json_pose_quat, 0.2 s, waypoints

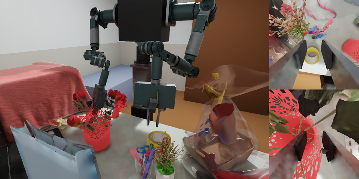R 533 -45 142, 29 -17 -94, -65 -76 -7, 30. L 574 321 234, 14 3 -99, 26 -97 1, 28. Base. Head 0 58. Camera 1079 535 569, -81 -48 -34, -51 86 0
{"right": {"position": [0.533, -0.045, 0.142], "rotation": [0.027, 0.923, -0.345, 0.169], "gripper": 0.030}, "left": {"position": [0.574, 0.321, 0.234], "rotation": [0.006, -0.989, -0.132, -0.069], "gripper": 0.028}, "base": [0.000, 0.000, 0.000], "head": [0.000, 1.012]}

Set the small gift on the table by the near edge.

{"right": {"position": [0.531, -0.045, 0.147], "rotation": [0.028, 0.923, -0.346, 0.168]}, "left": {"rotation": [0.007, -0.989, -0.132, -0.069]}}
